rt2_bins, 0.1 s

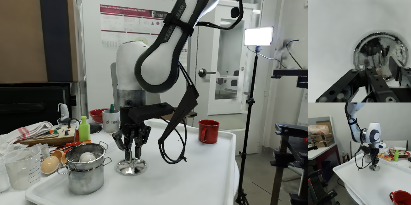R 615 11 41, -2 2 -100, 43 90 0, 30. Camera 345 485 323, 38 -90 -20, -92 -39 1

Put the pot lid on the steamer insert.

0 128 128 126 128 128 128 169
